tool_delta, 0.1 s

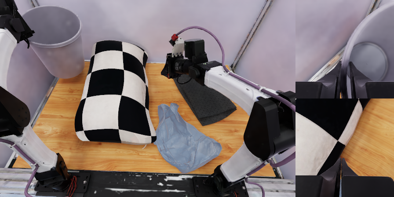R 73 492 545, -58 45 68, 81 24 53, 0. L -506 346 602, -59 36 72, 75 -8 66, 10. Camera 712, 0 78 62, 100 -1 0

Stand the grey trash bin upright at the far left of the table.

R491502512505499498500 L480497531501491498490
